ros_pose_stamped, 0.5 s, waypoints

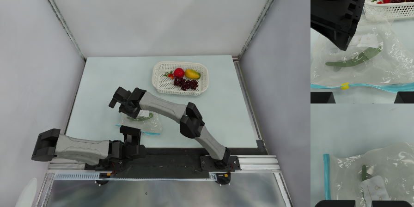R 236 145 102, 19 33 -92, 93 -37 6, 0. L 127 134 66, 84 -19 -50, -23 -97 -1, 27. Camera -177 1 955, 50 3 -87, 0 -100 -3
right_pose: {position: {x: 0.2355, y: 0.1451, z: 0.1021}, orientation: {x: -0.809, y: -0.553, z: -0.177, w: 0.086}}
right_gripper: {position: 0.0000}
left_pose: {position: {x: 0.1269, y: 0.1343, z: 0.0664}, orientation: {x: 0.860, y: -0.104, z: 0.497, w: 0.052}}
left_gripper: {position: 0.0269}

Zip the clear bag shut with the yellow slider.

right_pose: {position: {x: 0.2275, y: 0.1490, z: 0.0801}, orientation: {x: -0.804, y: -0.561, z: -0.163, w: 0.106}}
left_pose: {position: {x: 0.1261, y: 0.1337, z: 0.0660}, orientation: {x: 0.862, y: -0.107, z: 0.494, w: 0.049}}
left_gripper: {position: 0.0270}
